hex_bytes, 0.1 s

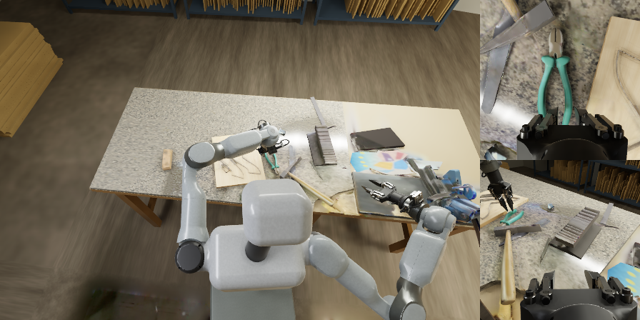R 575 1072 483, -43 55 71, 82 -8 56, 49. L 129 1198 721, 9 97 21, -94 15 -32, 28. Camera 1234, -2 87 50, 100 2 0

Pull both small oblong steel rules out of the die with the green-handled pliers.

8D175488282C7F36D892B81D80C8468018117F7B11
